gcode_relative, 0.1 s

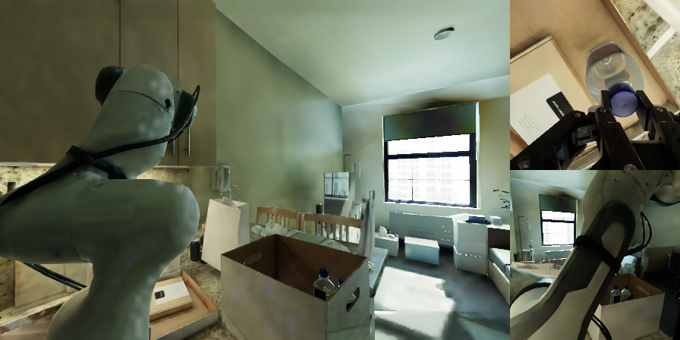R 234 528 179, -1 0 -100, -61 79 0, 30. Camera -105 -336 541, 80 59 1, 59 -80 -1

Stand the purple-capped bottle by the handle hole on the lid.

G91 G1 X-0.1 Y-0.1 Z-0.5 A0.0 B0.0 C0.0 S47.7
